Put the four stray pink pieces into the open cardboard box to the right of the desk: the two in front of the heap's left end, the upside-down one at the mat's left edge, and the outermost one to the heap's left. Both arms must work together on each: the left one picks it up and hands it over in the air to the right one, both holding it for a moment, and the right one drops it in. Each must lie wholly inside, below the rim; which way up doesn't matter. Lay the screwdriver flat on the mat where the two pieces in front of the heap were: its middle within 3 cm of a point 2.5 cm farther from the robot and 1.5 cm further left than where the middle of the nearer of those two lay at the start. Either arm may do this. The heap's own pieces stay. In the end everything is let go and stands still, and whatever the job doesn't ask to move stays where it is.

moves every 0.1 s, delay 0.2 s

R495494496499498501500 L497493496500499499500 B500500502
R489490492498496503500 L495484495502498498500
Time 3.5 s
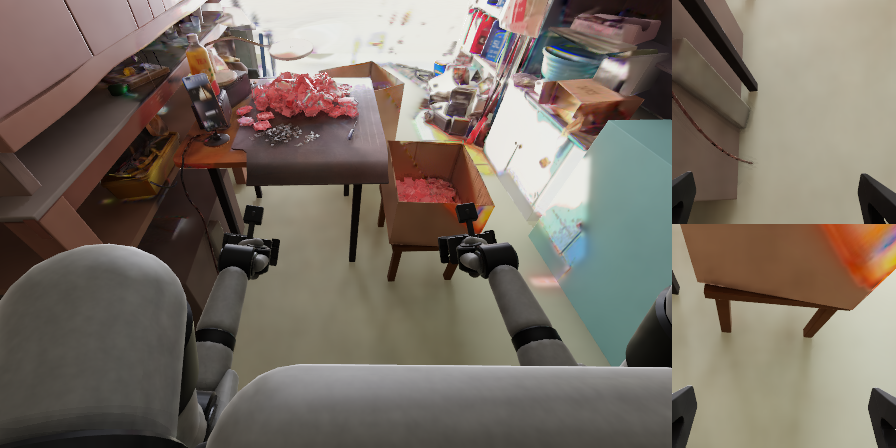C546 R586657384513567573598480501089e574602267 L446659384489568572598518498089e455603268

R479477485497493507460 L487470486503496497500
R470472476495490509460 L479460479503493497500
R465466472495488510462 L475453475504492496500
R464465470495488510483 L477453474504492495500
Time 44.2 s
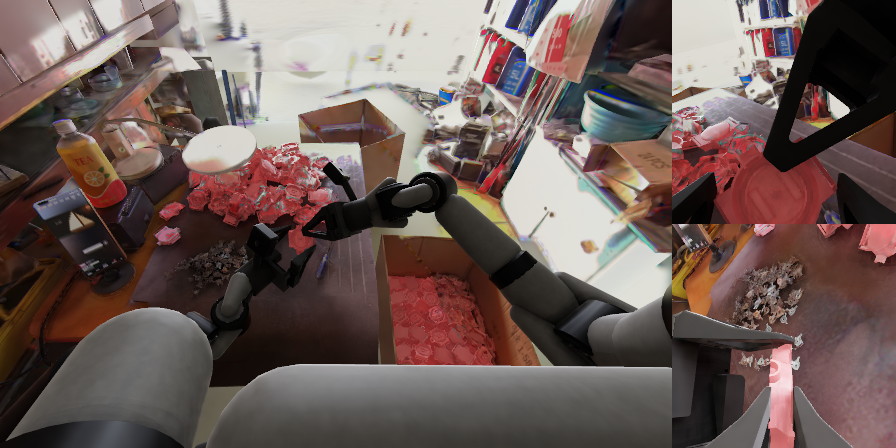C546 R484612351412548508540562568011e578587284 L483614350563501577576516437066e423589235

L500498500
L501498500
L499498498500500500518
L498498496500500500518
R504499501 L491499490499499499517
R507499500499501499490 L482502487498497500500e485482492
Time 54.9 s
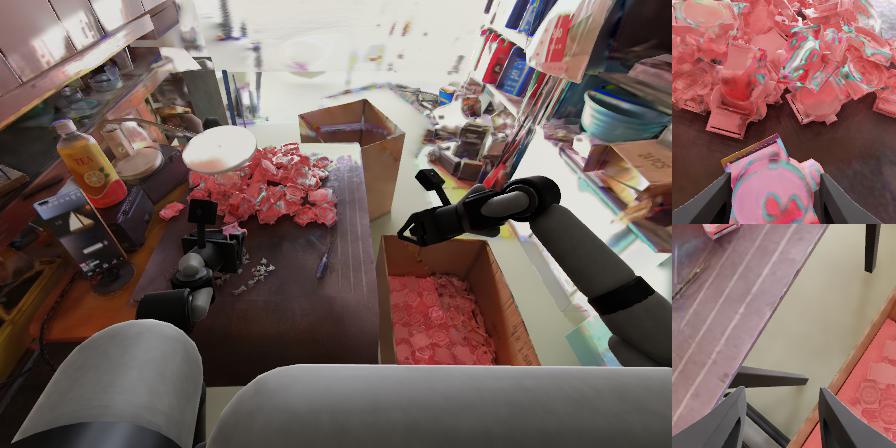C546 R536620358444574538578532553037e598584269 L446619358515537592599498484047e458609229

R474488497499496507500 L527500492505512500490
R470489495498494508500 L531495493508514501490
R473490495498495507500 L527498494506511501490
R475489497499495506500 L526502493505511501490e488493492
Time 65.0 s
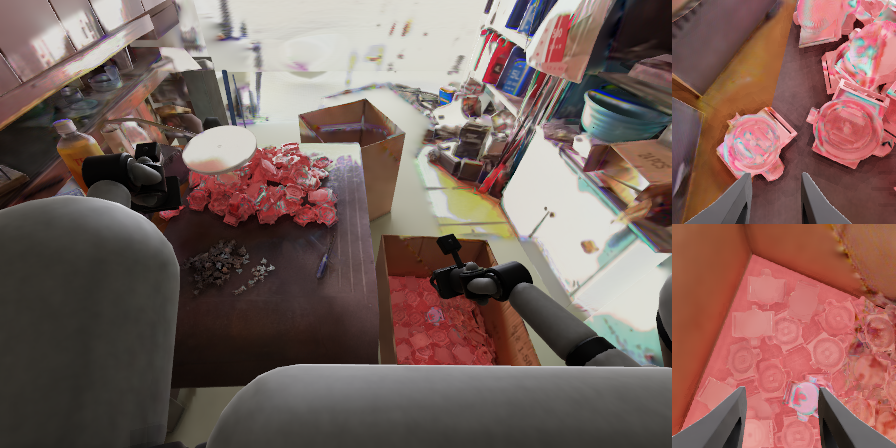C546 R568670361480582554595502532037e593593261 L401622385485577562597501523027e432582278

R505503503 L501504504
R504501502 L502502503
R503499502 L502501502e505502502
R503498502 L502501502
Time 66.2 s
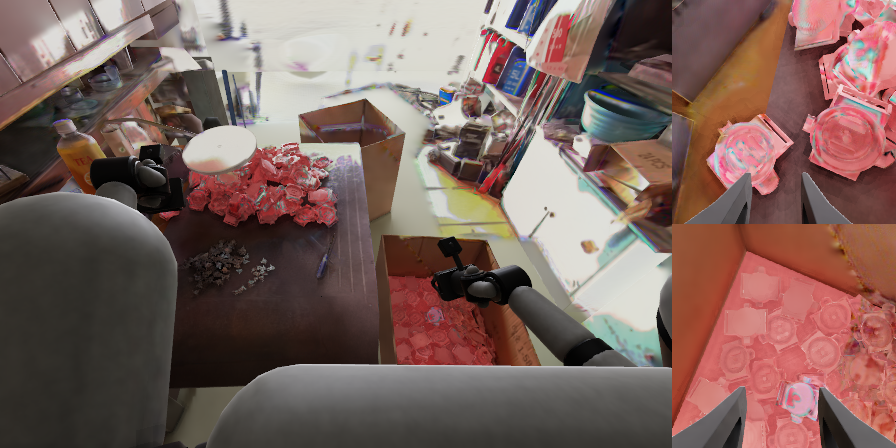C546 R569672361481582554594501533037e592593261 L401624387486577562598501522027e433582280

L500505503500501500500
L499511506
L499513508500502500500
L502511509
L501506509
L500504508
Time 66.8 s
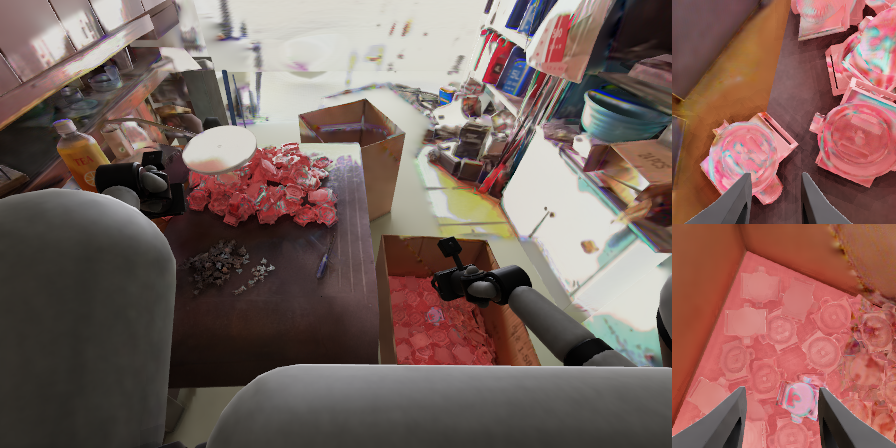C546 R569672361481582554594501533037e592593261 L400629388487578561598500521027e434581281

L502504508
L502504507
L502503506
L502505506
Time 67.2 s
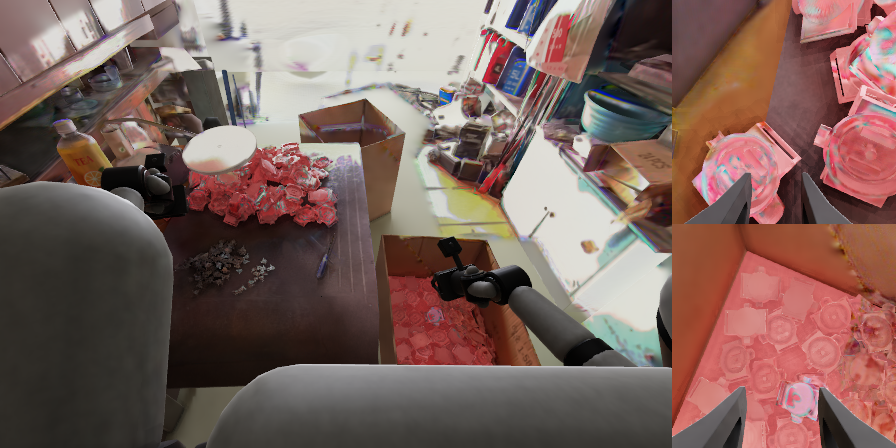C546 R569672361481582554594501533037e592593261 L400632390487578562598500521027e434579284

L502505505
L503504503500502500473
L504503501500502500473
L504503500499501500485
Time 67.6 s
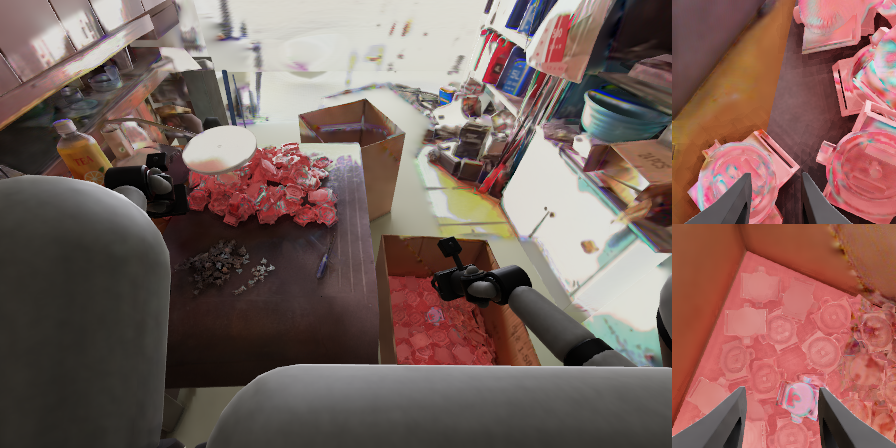C546 R569672361481582554594501533037e592593261 L399632392487577562598500521021e435578286

L502503499
L502503499
L502503499
L502503499
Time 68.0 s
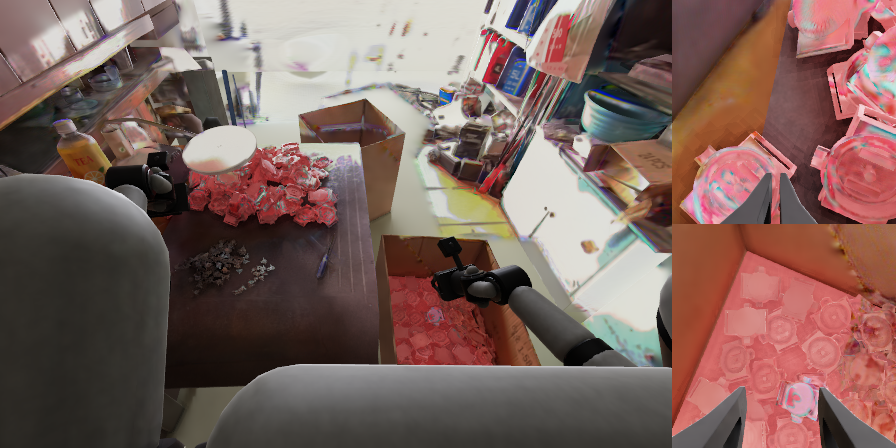C546 R569672361481582554594501533037e592593261 L400632392487577563598500520004e435577286

L502503498
L502503498
L501503499
L501503499
L501503498
L501503498
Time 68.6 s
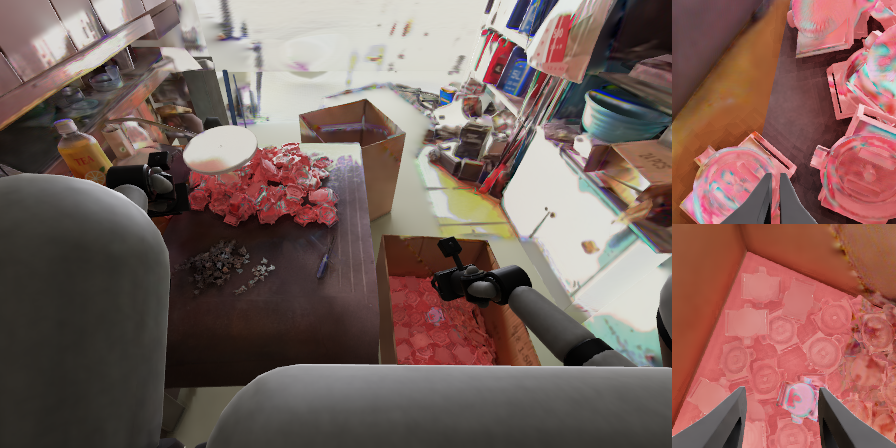C546 R569672361481582554594501533037e592593261 L400632393487577563598500519004e435577286

L500503498
L500503498
L500503498
L500503498
L500503498
L500503498
R497494500 L501499496
R494488500500499501500 L501495493
R487476500499497504500 L504489487500501500496
R485470497498497505500 L506482484502503500496
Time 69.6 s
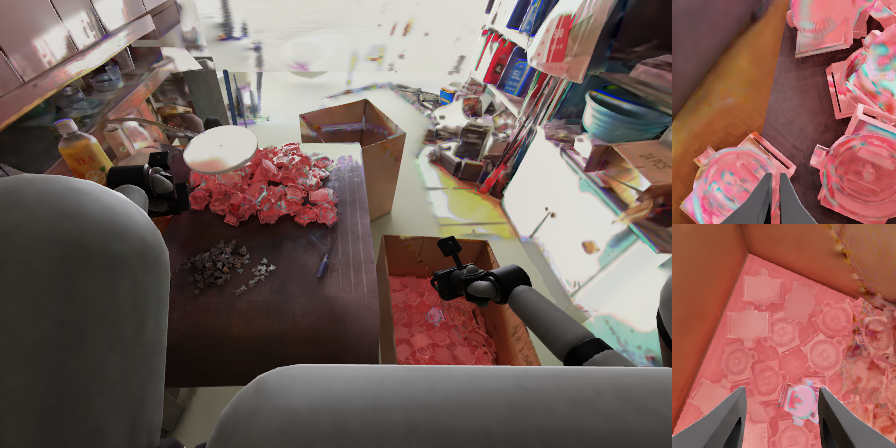C546 R568671362480581555594501534037e593593261 L401632392487577563598501519004e435578285

R490477498498498503500 L501483489503502501496
R490476499499498504500 L505483488505504502496
R488472497498497504500 L517484485508508502496
R487472499499497504500 L517488485507508502496
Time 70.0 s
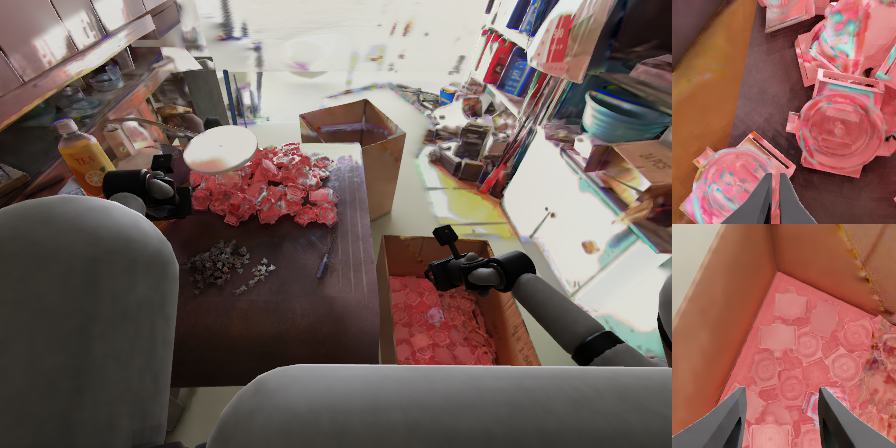C546 R562661361473581553592506538037e595591261 L406630387491576564599500514004e433583278

R488473500499497504500 L516493482506509502496
R487470499498497504500 L522487483509512502496
R487471500499497504500 L520485487509511502496
R487469502499497504500 L521490484508511502496
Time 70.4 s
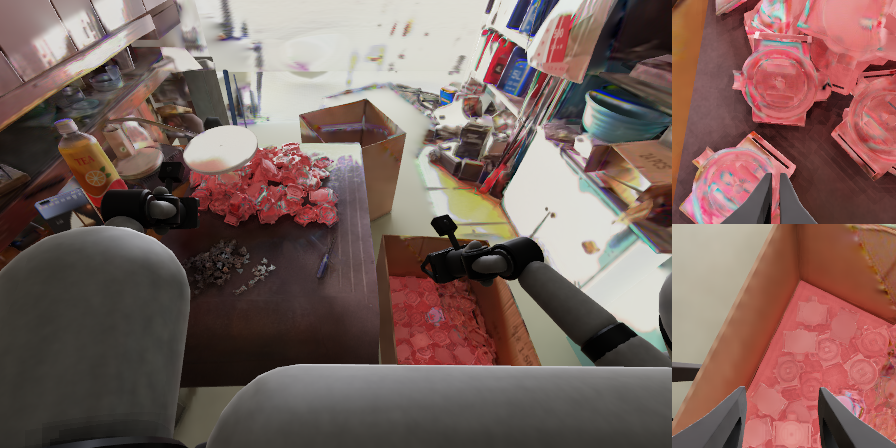C546 R557652360467580550590512541037e597589261 L414628380499571571600501501004e430589265

R487470498498497505500 L524487483510512502496
R487471499499497504500 L523486486509511502496
R487470500499497504500 L523490485508511502496
R485469499498497504500 L525487484510512502496
